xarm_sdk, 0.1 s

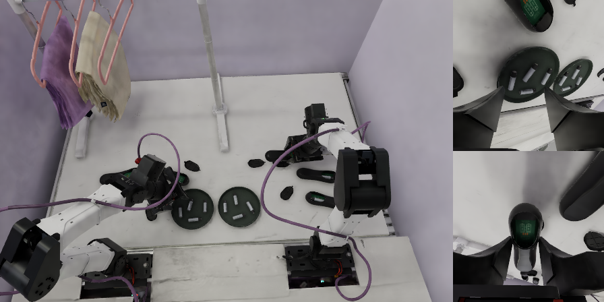R 339 -262 54, 23 8 -97, -97 -10 -24, 41. L 186 127 60, 32 -33 -89, 35 -83 43, 66. Camera -166 -26 967, 50 -1 -86, -5 -100 -1
right.set_servo_cartesian([339.2, -262.5, 53.9, -166.0, 2.8, -83.3])
right.set_gripper_position(405)
left.set_servo_cartesian([186.4, 126.8, 60.4, 154.0, -8.9, 26.8])
left.set_gripper_position(645)

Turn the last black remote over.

right.set_servo_cartesian([345.2, -325.7, 34.8, -184.1, -9.3, -89.3])
right.set_gripper_position(255)
left.set_servo_cartesian([156.4, 146.5, 50.5, 179.4, -9.5, 9.2])
left.set_gripper_position(649)
